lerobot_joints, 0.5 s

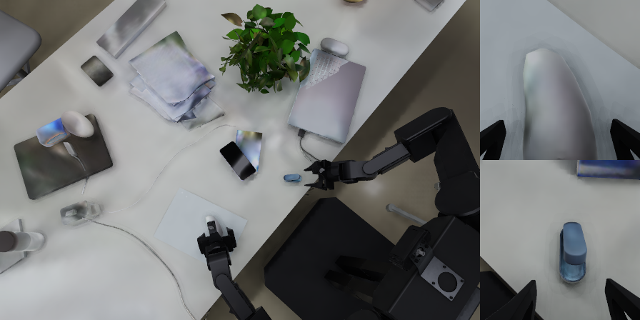R joints -28 50 81 -114 -47 -28 21, 332 -124 62, 57 49 -66, 65 -76 -1, 55. L joints 15 -33 -19 82 34 -24 -52, 456 258 32, 47 -33 -82, -57 -82 1, 83. Camera 369 223 1244, 16 -19 -97, -75 -66 0
{"right_j1.pos": -27.5, "right_j2.pos": 49.6, "right_j3.pos": 80.5, "right_j4.pos": -114.4, "right_j5.pos": -46.8, "right_j6.pos": -28.2, "right_j7.pos": 21.1, "right_grip.pos": 55, "left_j1.pos": 14.8, "left_j2.pos": -32.7, "left_j3.pos": -18.9, "left_j4.pos": 81.9, "left_j5.pos": 34.3, "left_j6.pos": -24.2, "left_j7.pos": -52.5, "left_grip.pos": 83}

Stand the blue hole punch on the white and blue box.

{"right_j1.pos": -28.4, "right_j2.pos": 43.6, "right_j3.pos": 80.6, "right_j4.pos": -104.9, "right_j5.pos": -47.4, "right_j6.pos": -26.0, "right_j7.pos": 19.4, "right_grip.pos": 55, "left_j1.pos": 15.0, "left_j2.pos": -32.8, "left_j3.pos": -16.2, "left_j4.pos": 93.3, "left_j5.pos": 38.2, "left_j6.pos": -17.3, "left_j7.pos": -62.8, "left_grip.pos": 100}
